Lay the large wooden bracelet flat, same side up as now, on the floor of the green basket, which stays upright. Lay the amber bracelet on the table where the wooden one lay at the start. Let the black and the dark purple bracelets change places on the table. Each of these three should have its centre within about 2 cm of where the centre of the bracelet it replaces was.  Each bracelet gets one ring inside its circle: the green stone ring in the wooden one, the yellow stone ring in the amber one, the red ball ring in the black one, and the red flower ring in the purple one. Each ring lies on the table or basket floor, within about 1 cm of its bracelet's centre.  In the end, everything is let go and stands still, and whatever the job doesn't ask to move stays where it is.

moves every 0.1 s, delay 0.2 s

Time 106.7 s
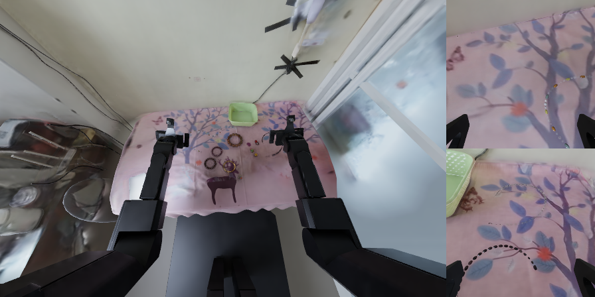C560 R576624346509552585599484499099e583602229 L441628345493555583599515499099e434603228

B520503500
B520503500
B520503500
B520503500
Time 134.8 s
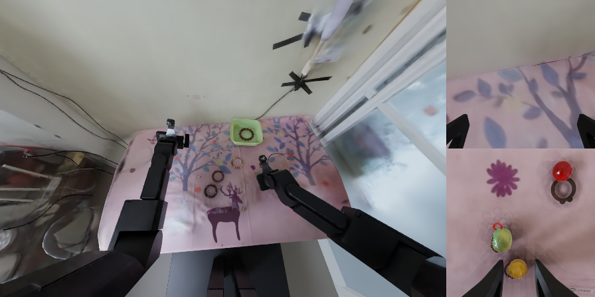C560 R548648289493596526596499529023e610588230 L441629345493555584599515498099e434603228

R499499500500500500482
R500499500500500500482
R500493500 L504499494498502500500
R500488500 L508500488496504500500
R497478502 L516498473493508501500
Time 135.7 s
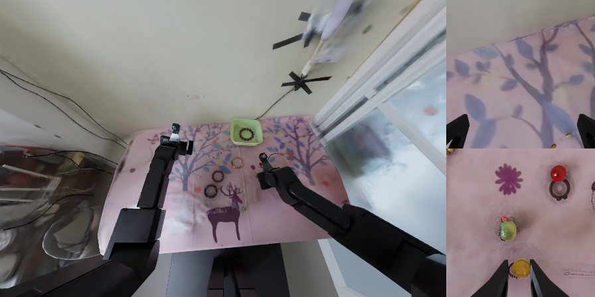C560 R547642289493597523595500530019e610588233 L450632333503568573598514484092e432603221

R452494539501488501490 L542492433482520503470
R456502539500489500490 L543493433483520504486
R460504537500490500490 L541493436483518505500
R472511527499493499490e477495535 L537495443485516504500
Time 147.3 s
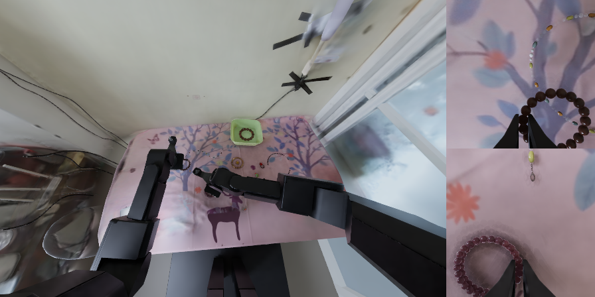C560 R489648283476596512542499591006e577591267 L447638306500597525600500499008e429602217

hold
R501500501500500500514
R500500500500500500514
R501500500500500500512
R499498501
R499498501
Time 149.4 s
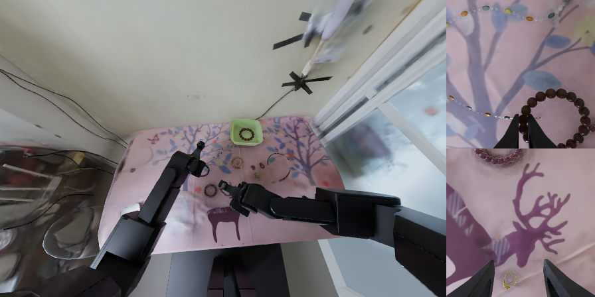C560 R518638264480597512547499588043e603585256 L475638300511597523589501455008e428601222

R510512490 L523522495499511501493
R503513496 L507528494497504501493
R503515496 L501529496
R503511496 L498522497
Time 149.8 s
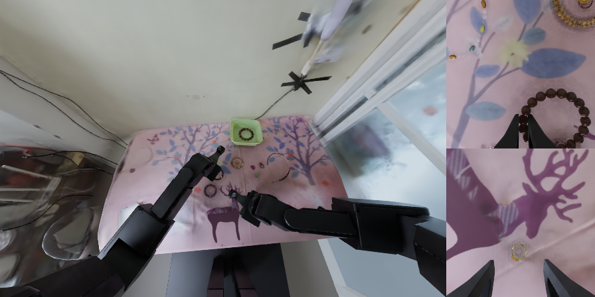C560 R524641259479597512547499589043e611582250 L490641299516596522578501437008e430602228

R501506495 L498517495
R499502497 L500510496
R499502496 L500507496
R499501496 L500505496
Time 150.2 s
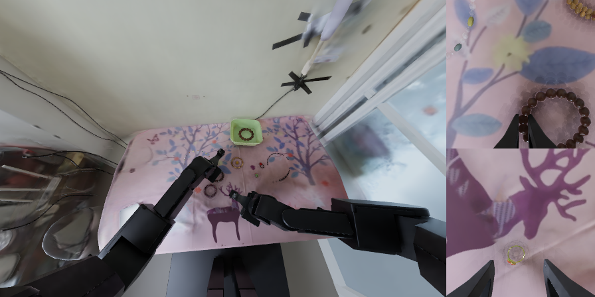C560 R525644259480597512547499588043e611583250 L490647299516596521578501437008e430602228

R499501496 L501505496
R499501497 L501505496
L501503497
L501501498
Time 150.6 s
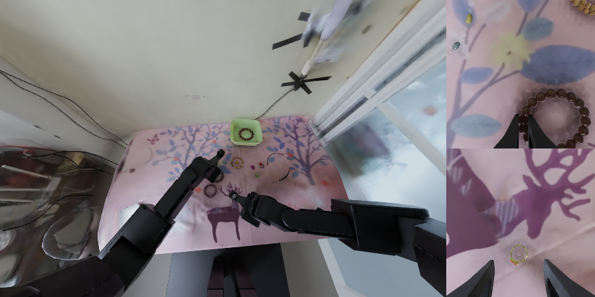C560 R525644258480597512547499588043e610583250 L489648299516596521578501437008e430602228

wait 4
L500501499500500500514
L500501499500500500514
L500500498500500500512
hold
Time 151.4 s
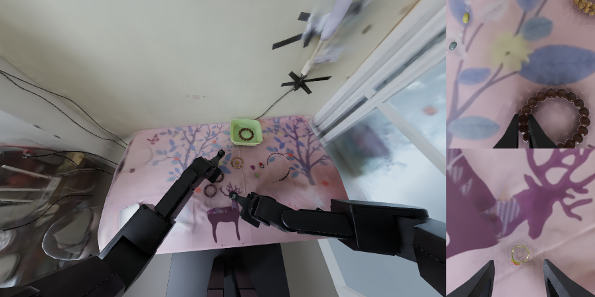C560 R525644258480597511547499588043e610583249 L490648298516597521578501437013e430602228

hold
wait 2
R499502500 L499492500
R499504501 L497485500
R498507502 L496471503
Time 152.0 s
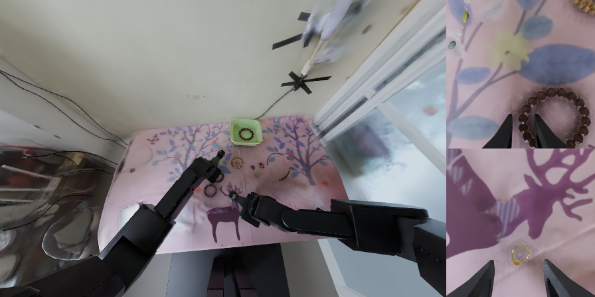C560 R525644258480597511547499589043e610583249 L489649298515597520578501437020e430602228

R499510503500501500500 L493459507502498499500
R499509502 L479461512504490498500
R501507500 L463468517506484497500e480493495
R500503500 L443483515505477498500e473491485
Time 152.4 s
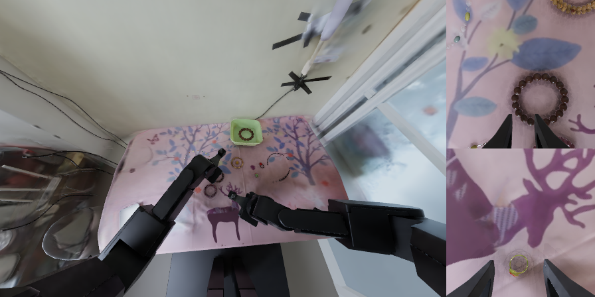C560 R524647259480597512547499588043e609584250 L489640297515597519579500438020e429602227

L431493514505473500500
L431496513505472499500
L433495514506472499500
L443494513505477500500
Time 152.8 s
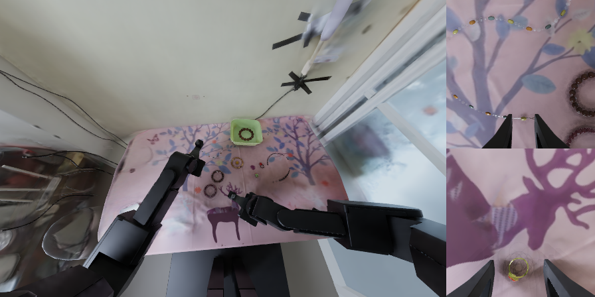C560 R524648259480597512547499588043e609584249 L469635302510595529594500467020e423600221

L453494511504482500500
L472496508503490500500e489495500
L484497504501495500500e488494502
L491498502
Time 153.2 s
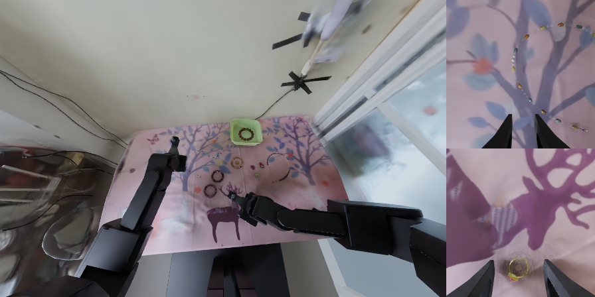C560 R524648259480597512547499588043e609584249 L451634305502593537600500496020e421599215

L497498503
L497498503
L497498503
L496498503
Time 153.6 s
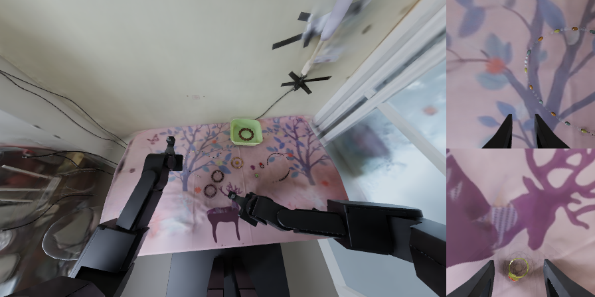C560 R524648259480597512547499588043e609584249 L448633306500593537600500498020e419598215

L497498502
L499498502
L499498502
L499498502
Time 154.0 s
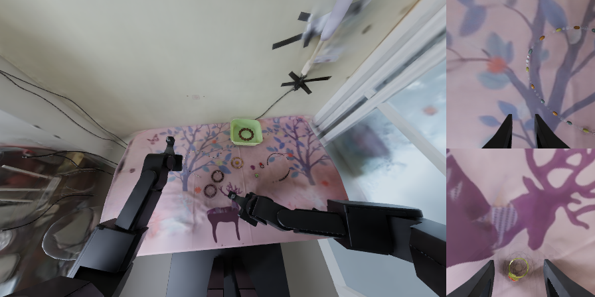C560 R524648259480597512547499588043e609584249 L448634305500593537600500498020e419598215

L499498502
L499498502
L500499502
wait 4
R501500500499500500460
R500500500499500500460
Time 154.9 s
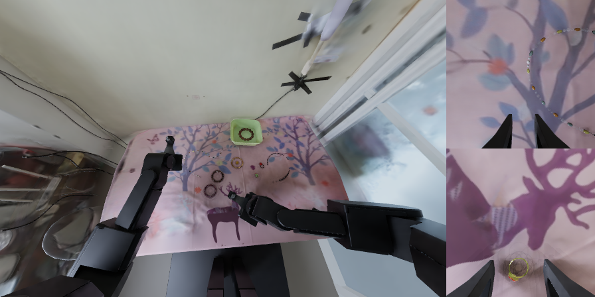C560 R524648259480597512547499588043e609584249 L447634306500593537600500499020e419598216

R501500502500501499471
R501500503500501499485
R501500502500501500485
R501500502501500500485
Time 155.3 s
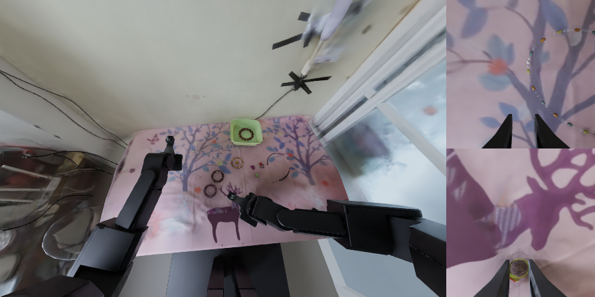C560 R524648258480597511546499589016e609584249 L447633306500593537600500499020e419598216

R502494501
R502489501
R498477502
R494467503
R479467511501498503490
R466472521502498503490
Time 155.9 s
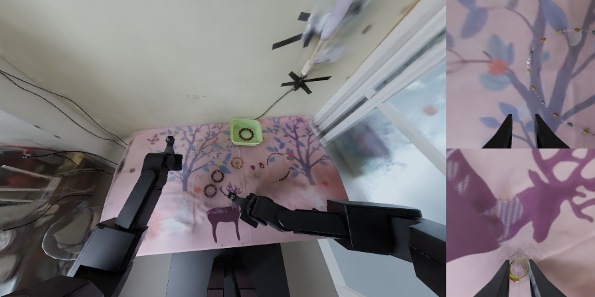C560 R524646256483598509547500588016e608585250 L447634306500593537600500499020e419598216

R447481530503498503490
R439489531502497503490
R442497534502497501490
R446498536
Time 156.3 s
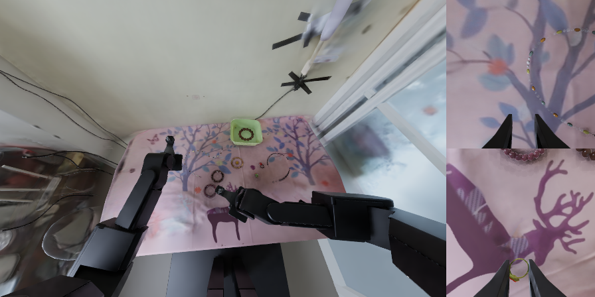C560 R510638262480598509544501590016e597588257 L447633306500593537600500499020e419598216

R457503530501499500490
R465506525
R485512517e481494516
R496514511e491494512
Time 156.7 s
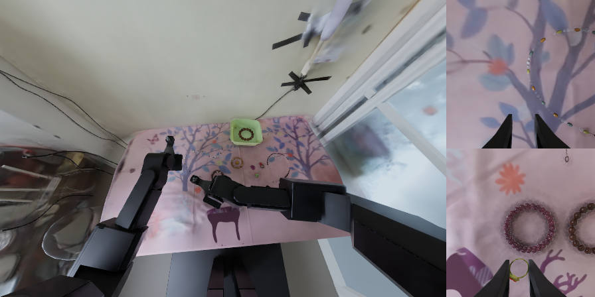C560 R489639272478597508541501591016e578591266 L447633306500593537600500499020e419598216

R501511507502499498490
R500510502
R498504501
hold
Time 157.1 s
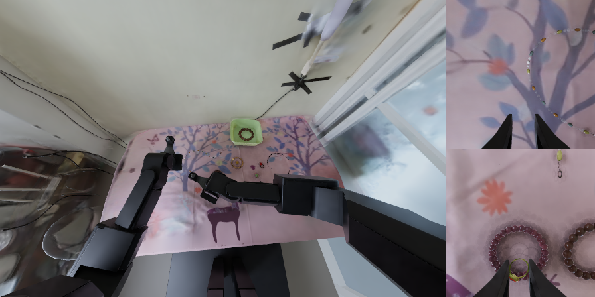C560 R487644276480597510542500591016e574590269 L447633306500593537600500499020e419598216

R498498499
R498498499
R499498499e499496505
R499498500e500496505
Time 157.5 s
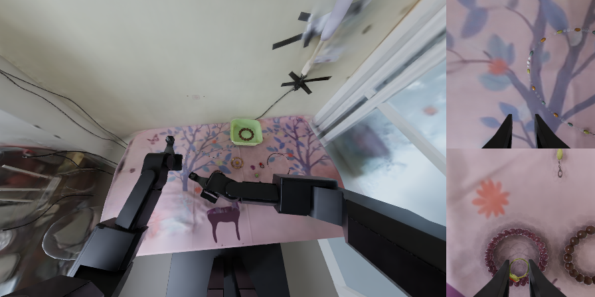C560 R487645276480598510542499591016e574590269 L447633306500593537600500499020e419598216

R500496503
R499496504
R500498502
R500498502
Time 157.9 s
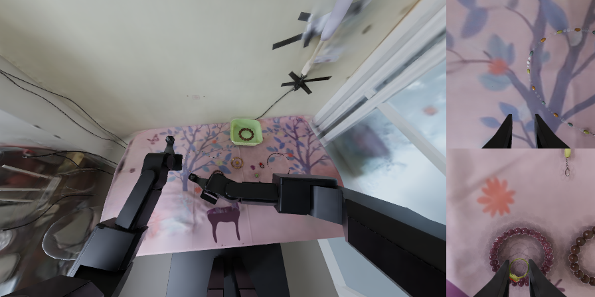C560 R487646275480598509542500591016e573590270 L447633306500593537600500499020e419598216

hold
hold
hold
hold
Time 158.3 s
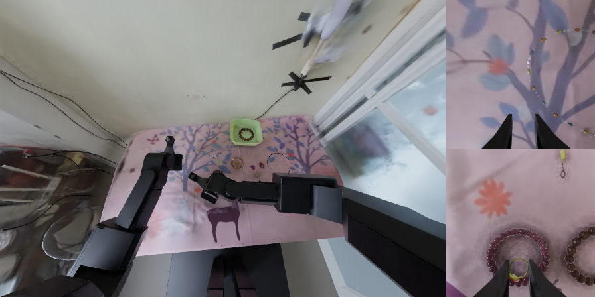C560 R487645276480598510542500591016e573589270 L447633306500593537600500499020e419598216

R500501500
R499503500
R499506500
R499508499
R501510498
R502510497
R502508496
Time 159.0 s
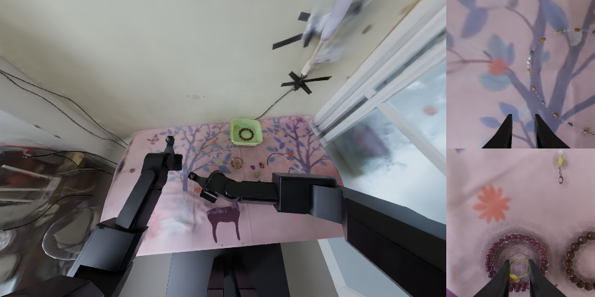C560 R486646277479597511542499591016e573589270 L447633306500593537600500499020e419598216

R501506496e499498502
R501505495e499498502
R501504497
R501502501
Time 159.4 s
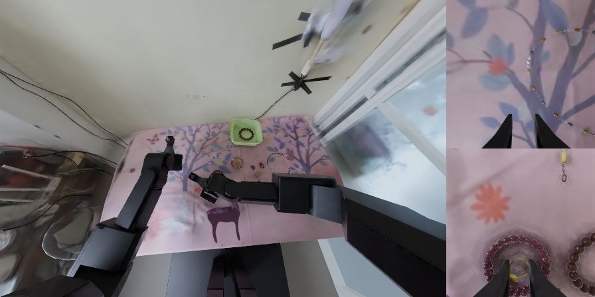C560 R486648276479597510542500591016e573589270 L447633306500593537600500499020e419598216

hold
hold
hold
hold
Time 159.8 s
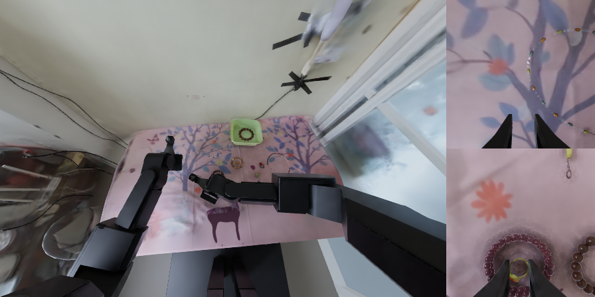C560 R486648276479597510542500591016e573589271 L447633306500593537600500499020e419598216

hold
R500500499500500500514
R500499500500500500512
R500499500500500500510
hold
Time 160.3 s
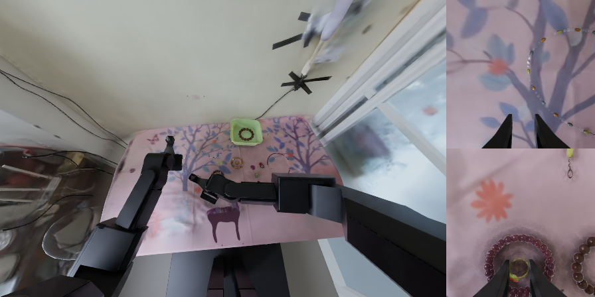C560 R486648276480597510542500591021e573589271 L447633306500593537600500499020e419598216

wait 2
R501493500
R503487501
R504476502
R504468502
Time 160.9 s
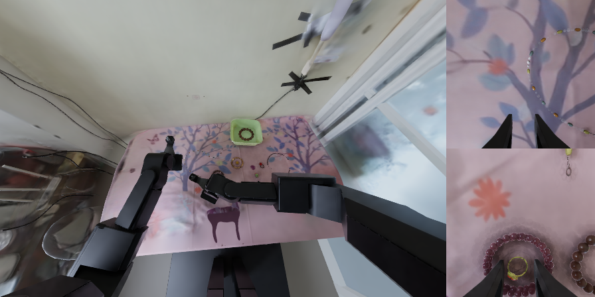C560 R487648276480598510542499591026e573589271 L447633306500593537600500499020e419598216

R517472509501505502500
R529478515501510502500
R548488523501516501507e543487498
R556493528501519501507e549485493
